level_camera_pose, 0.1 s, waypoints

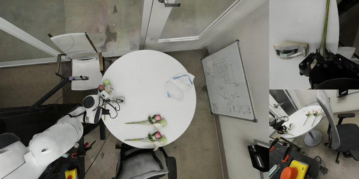R -264 943 -31, 0 100 1, -100 0 1, 32. Camera 961, 0 100 7, 100 0 0
R434736242500600501400500501032

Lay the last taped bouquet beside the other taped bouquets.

R434735242500600501400500501000
